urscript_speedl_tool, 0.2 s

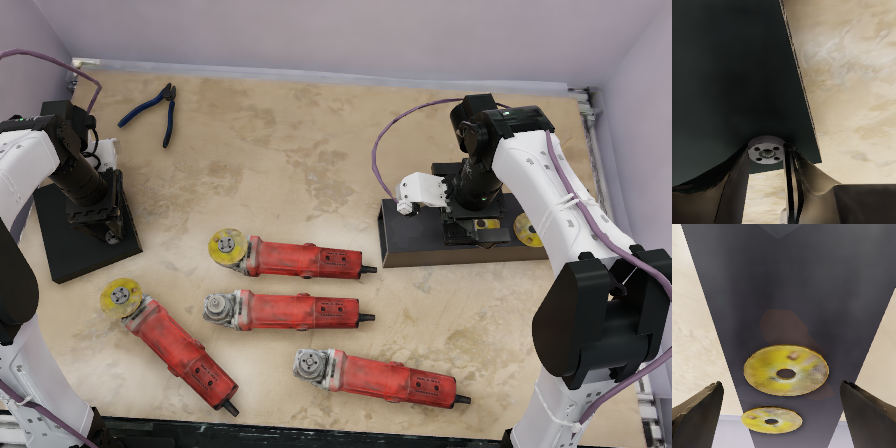R 254 715 334, -1 100 -3, -6 3 100, 85. L -387 782 335, 0 100 0, 99 0 15, 27. Camera 822, 2 91 41, 100 -2 0

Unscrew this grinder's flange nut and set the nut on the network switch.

speedl(in_tool([0.003, 0.002, 0.001, 0.01, 0.01, -0.01]), a=5) # right
rq_move(23) # right
speedl(in_tool([0.000, 0.000, 0.000, 0.00, 0.00, 0.00]), a=5) # left
rq_move(255) # left
